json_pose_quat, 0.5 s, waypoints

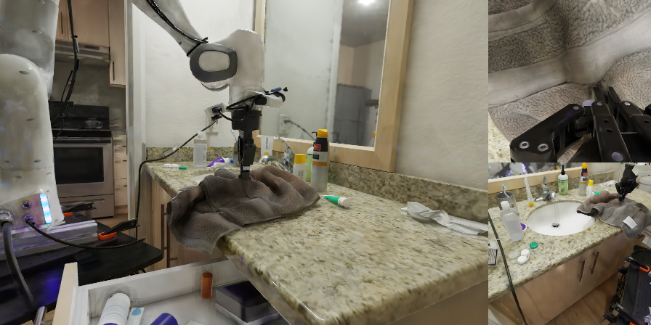R 405 341 73, 0 2 -100, -72 69 1, 9. Camera 813 -241 205, -57 81 -14, 81 58 4
{"arm": {"position": [0.405, 0.341, 0.073], "rotation": [0.005, -0.393, 0.919, 0.007], "gripper": 0.009}}

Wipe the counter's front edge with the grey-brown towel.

{"arm": {"position": [0.476, 0.297, 0.072], "rotation": [-0.002, -0.390, 0.921, 0.000], "gripper": 0.000}}
